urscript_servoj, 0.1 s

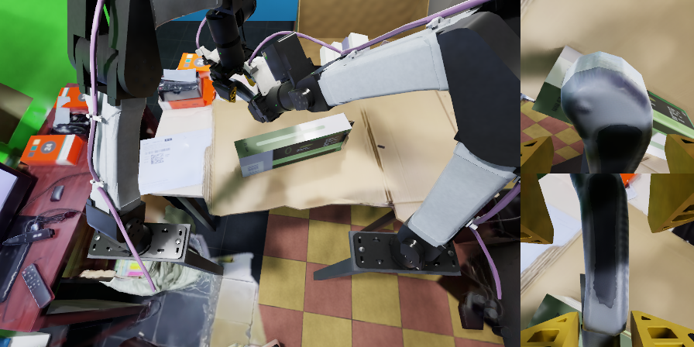R joints 41 105 58 0 -4 -3, 338 32 252, 46 49 -74, 72 -69 -1, 27. L joints -23 130 111 -74 10 -75, 384 83 256, -11 -14 -98, 79 -61 0, 65. Camera -84 -2 742, 43 5 -90, 5 -100 -3
servoj([0.7230, 1.8392, 1.0111, -0.0085, -0.0616, -0.0569]) # right
rq_move(180) # right
servoj([-0.4077, 2.2735, 1.9396, -1.2834, 0.1742, -1.3110]) # left
rq_move(78) # left

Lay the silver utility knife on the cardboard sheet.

servoj([0.7228, 1.8354, 1.0067, -0.0393, -0.0665, -0.0761]) # right
rq_move(231) # right
servoj([-0.3927, 2.2779, 2.0107, -1.3578, 0.1299, -1.2619]) # left
rq_move(75) # left
